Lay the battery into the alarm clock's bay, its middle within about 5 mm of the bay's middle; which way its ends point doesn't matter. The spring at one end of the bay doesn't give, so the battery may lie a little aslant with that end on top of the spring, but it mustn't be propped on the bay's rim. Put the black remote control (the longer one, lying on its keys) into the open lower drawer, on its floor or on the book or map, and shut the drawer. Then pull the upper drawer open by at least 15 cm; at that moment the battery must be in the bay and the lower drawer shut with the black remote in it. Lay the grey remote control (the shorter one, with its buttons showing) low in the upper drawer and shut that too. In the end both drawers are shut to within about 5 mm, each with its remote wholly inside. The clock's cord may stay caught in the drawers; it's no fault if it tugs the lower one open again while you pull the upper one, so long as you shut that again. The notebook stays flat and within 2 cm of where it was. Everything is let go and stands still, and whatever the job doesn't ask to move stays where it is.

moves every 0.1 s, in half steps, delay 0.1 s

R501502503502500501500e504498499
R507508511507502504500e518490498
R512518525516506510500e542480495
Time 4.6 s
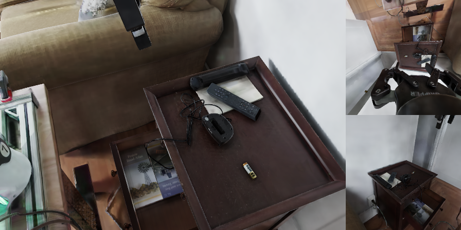C556 R488588354528593478482528594088e358514322

R524532542528512518500e570468492
R537542559536518525500e604456493
R553554569542524531500e635450500
R568566574545532536500e664450507
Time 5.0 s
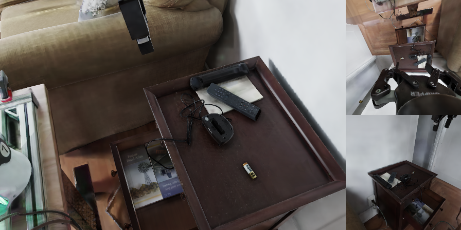C556 R489593358520597489486514598088e365511321

R583582573543540540500e688456518
R595598568541548541500e707468532
R609616558536554544500e719484547
R618636544528560541500e723504563
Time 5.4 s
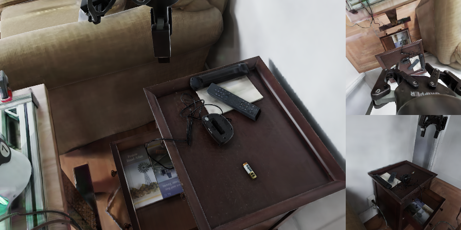C556 R497606367500600510504490599088e388505323

R627652524520566541500e724526581
R634666503509570535500e717550595
R637676483500570530500e705570606
R638680462492570523500e686590616
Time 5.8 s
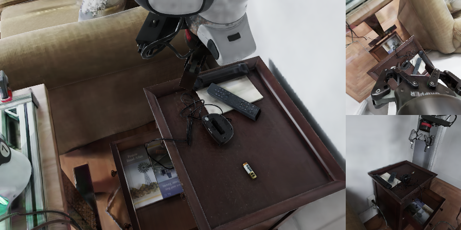C556 R512628368486596524539483590088e417508332

R636676443482566515500e665606624
R633666427476562509500e643620625
R630648417470556500500e621628624
R626628414468548495500e598630616
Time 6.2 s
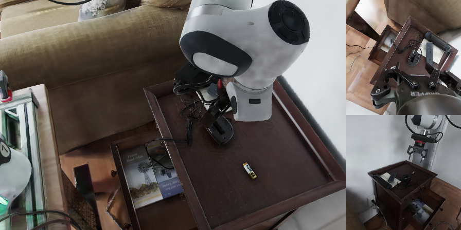C556 R528654358485596523569493572088e440521347

R619606416466540488500e577630609
R612584424467534486500e558624596
R600564435470528483500e543612584
R590544448474520485500e531598570
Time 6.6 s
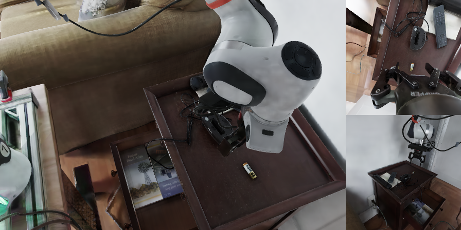C556 R542670345492599511582500557088e451537361

R574530462479514487500e522580554
R556516477485510489500e513558536
R540506488492508493500e507536522
R527500496496506494500
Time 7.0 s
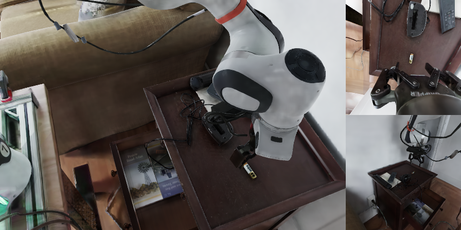C556 R550675339498600501586501552088e455547369

R519496500499504496500
R514494503
R511494504
R511496504
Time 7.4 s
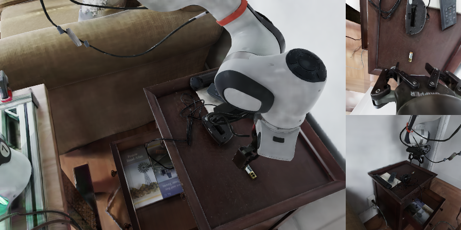C556 R552676338499600500586501551088e455549370

R509496505
R505498504
R504500501
hold
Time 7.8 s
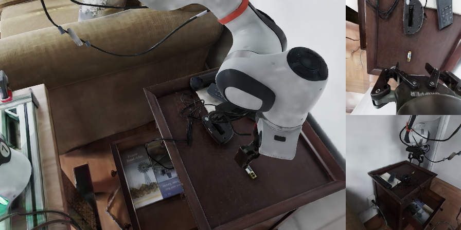C556 R553675338500600500586500550088e455549370

hold
hold
hold
hold
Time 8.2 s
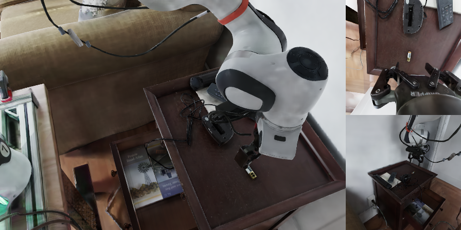C556 R553675338500600500587500550088e455550370

hold
R500530500500504500461
R497558501500508500461
R498576499500510500464
R501582498498510499460
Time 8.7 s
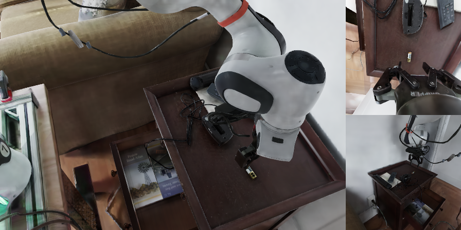C556 R553678339500600500588500548070e456552371

R505574498498508499467
R509558499500506500477
R511544499503504499487
R513528500
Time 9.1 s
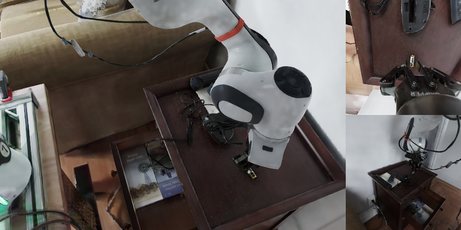C556 R552689338499600498590501544033e458558372

R510522501
R509520503
R507522504
R508524503
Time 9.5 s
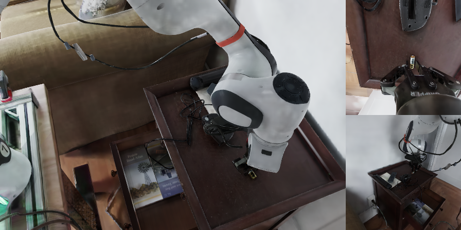C556 R552692338500600499590501543031e459561372

R506524502
R506522502
R506516502
R506512502
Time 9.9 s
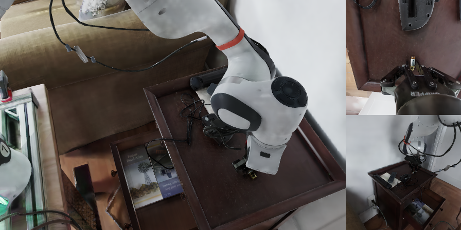C556 R552695338500600499590501543031e460563372

R506506502
R506504502
R506504502
R506504502
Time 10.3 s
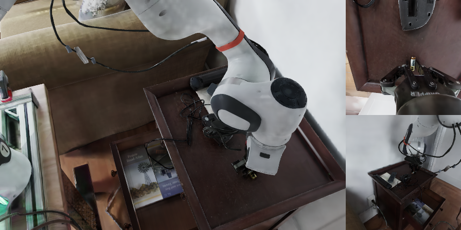C556 R552696338500600499590501543031e460563372

R504504501
hold
hold
R499502504
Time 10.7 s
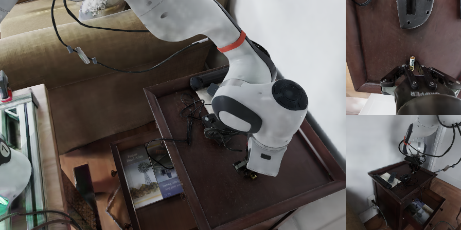C556 R553696338500600499590500543031e461563371

R497502503
R497502503
R497502503
R497502503
R497502503
R495502502
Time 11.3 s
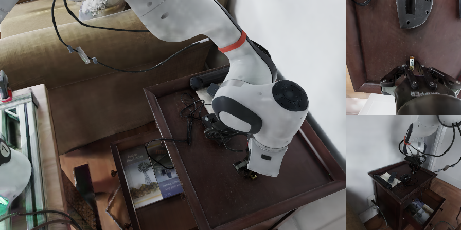C556 R554696338500600500590500543031e461563370

R495502502499498502468
R495502502499498502468
R495502502499498502472
R493496502499498502482
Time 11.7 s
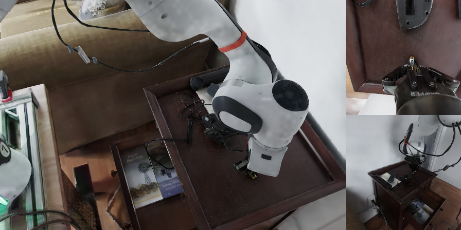C556 R554696338500600500590500543016e461563370

R491492501499498502486
R492492499499498502486
R491492501499500502486
R491492501
R491492501
R492492499
R492492499
R491452501
R491414501
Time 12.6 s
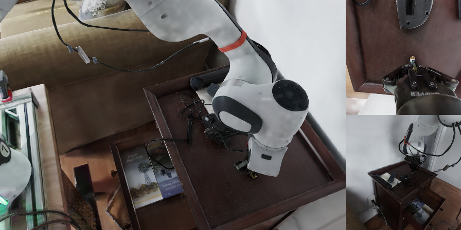C556 R554696338500600500590499543013e461562370

R484380509
R471360522501500503490
R450388546501500504490
R431424565500498506490
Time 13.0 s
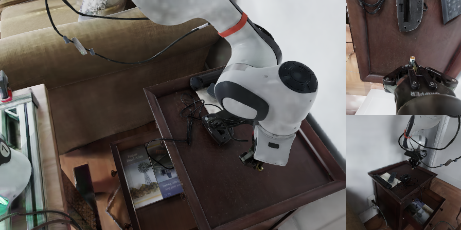C556 R555682340502600500589498546013e457555371

R422458575500498506490
R420482574498498506490
R424492569496498505490
R435492560
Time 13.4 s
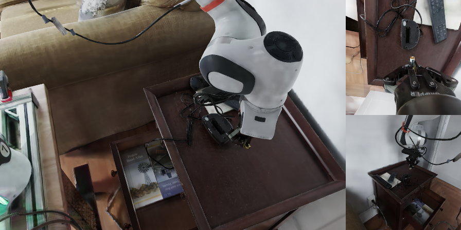C556 R546677353500600502587499549013e449547375

R452488541
R464486532496502499490
R470484526
R473484523497502497490
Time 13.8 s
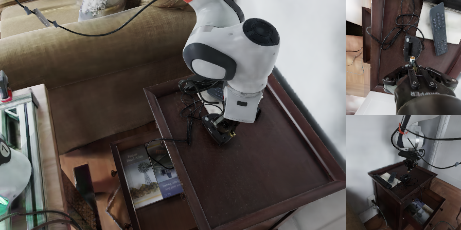C556 R538678362499600501586501551013e443545380

R476484521
R481484519
R484484516
R487484513
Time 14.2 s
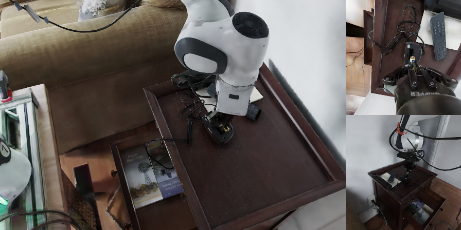C556 R534678366499600500585501552013e440544381

R488484511499504497490
R488486511
R490486511
R493486508
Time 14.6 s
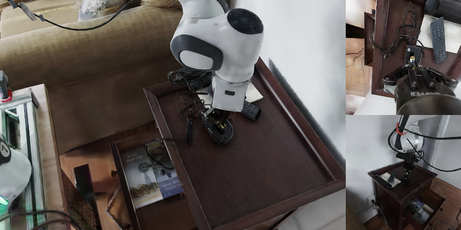C556 R533678368499600500585501553013e439543382

R497486503
R498484499
R501484496
R499486497
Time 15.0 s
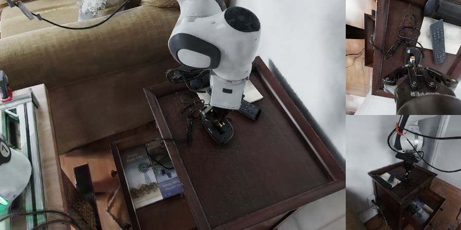C556 R532678369500600500585500552014e438543382

R499488496
R499492496
R499496496
hold
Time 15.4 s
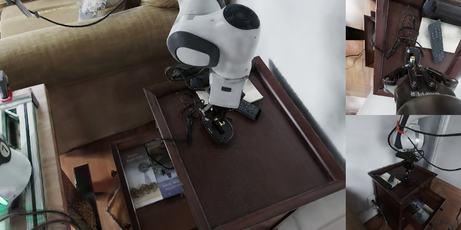C556 R532676369500600500586499551014e437541382

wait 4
R504514499
R506524500
R506528502
R508534501
R510538501
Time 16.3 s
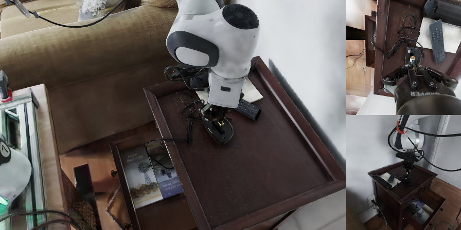C556 R531677369500600500586500551014e437542382

R513540500
R515534501
R516534503
R520534505
